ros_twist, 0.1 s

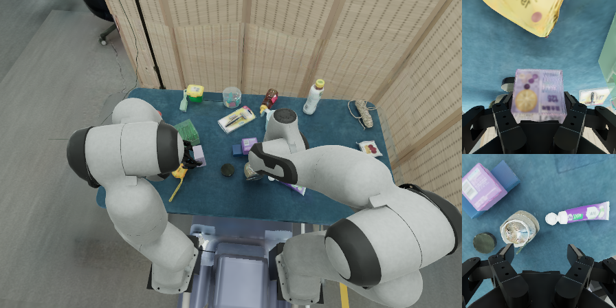R 352 -105 176, 0 0 -100, -44 -90 0, 75. L 400 208 92, 26 -67 -70, 94 35 1, 64. Camera -113 26 1106, 47 3 -88, 8 -100 1

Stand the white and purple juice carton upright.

right_twist: {linear: {x: 0.000, y: 0.000, z: 0.000}, angular: {x: 0.00, y: 0.00, z: 0.00}}
right_gripper: {position: 0.075}
left_twist: {linear: {x: -0.004, y: 0.001, z: -0.080}, angular: {x: 0.00, y: -0.03, z: -0.02}}
left_gripper: {position: 0.025}
